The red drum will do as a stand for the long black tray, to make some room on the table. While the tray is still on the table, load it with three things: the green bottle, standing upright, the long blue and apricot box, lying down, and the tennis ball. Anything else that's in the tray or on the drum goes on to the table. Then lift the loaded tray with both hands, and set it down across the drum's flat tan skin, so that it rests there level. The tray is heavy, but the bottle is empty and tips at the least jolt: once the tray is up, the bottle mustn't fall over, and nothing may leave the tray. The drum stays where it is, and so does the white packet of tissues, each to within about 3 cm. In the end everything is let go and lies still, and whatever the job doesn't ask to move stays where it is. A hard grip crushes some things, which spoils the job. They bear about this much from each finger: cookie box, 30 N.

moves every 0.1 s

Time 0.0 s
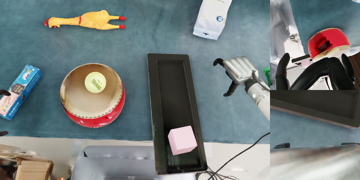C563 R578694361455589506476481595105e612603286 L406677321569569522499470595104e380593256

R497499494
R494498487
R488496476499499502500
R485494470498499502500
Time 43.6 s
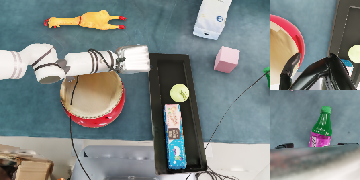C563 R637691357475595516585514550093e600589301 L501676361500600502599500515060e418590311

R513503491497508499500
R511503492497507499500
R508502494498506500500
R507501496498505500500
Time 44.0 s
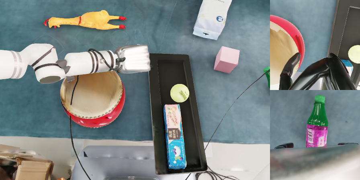C563 R641692353477596514590515542093e600591302 L501676361500600502599500515060e418590311

R505501497499504500500
R503502498499503500500
R503503497499503500500
R504503497499504500500
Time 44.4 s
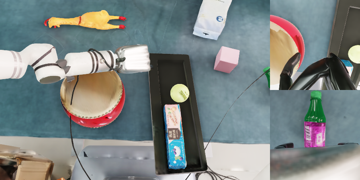C563 R643692352478597513591516537093e599592303 L501676361500600502599500515060e418590311

R504502497499503500500
R503501498
hold
hold
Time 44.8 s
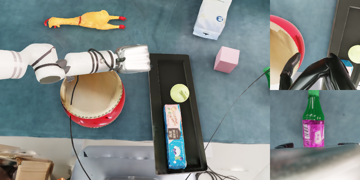C563 R644693351478597513592516536093e599593303 L501676361500600502599500515060e418590311

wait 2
R499506501
R497511501
R494519501499500500495
R494524503500500500495
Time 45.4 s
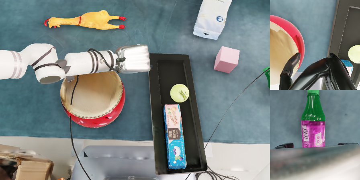C563 R643698352478597513592516535093e597598304 L501676361500600502599500515060e418590311

R494524503500500500491
R495521502500500500493
R497514502
R497510501
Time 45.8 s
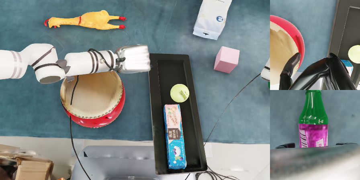C563 R641705353478597513592516535087e594606305 L501676361500600502599500515060e418590311

R499504501500500500493
R500502501500500500493
R500500501500500500487
R499501500500500500487
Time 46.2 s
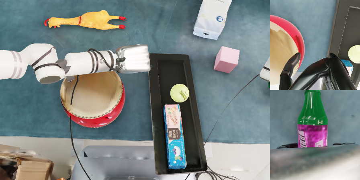C563 R641706353479597513592516535071e593607305 L501676361500600502599500515060e418590311

R499501500500500500487
R499501500500500500487
R500500500500500500487
R500499500500500500487
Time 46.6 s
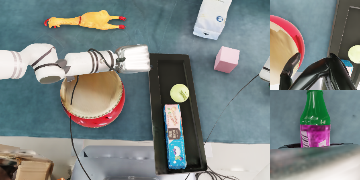C563 R641706353478597513592516535060e593607305 L501676361500600502599500515060e418590311

R500499500500500500493
R500500500500500500493
R500494500500500500493
R500488500
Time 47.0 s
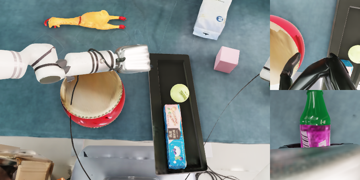C563 R641706353478597513592516535060e594606305 L501676361500600502599500515060e418590311

R501478501
R500473501
R500482501
R499494501
